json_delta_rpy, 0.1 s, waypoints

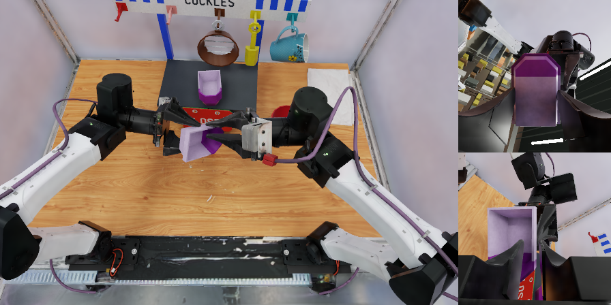R 192 -10 362, -5 100 0, 71 4 70, 20. L 204 31 318, -8 -99 -13, 56 -15 81, 57. Camera -112 -39 855, 46 -1 -89, 0 -100 2

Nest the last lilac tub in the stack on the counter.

{"right": {"position": {"x": 3.7, "y": 6.3, "z": -0.6}, "rotation": {"roll": 0.0, "pitch": 0.0, "yaw": -0.4}, "grip": 0.23}, "left": {"position": {"x": -0.8, "y": 0.2, "z": 0.6}, "rotation": {"roll": -0.1, "pitch": -0.7, "yaw": -0.1}, "grip": 0.49}}
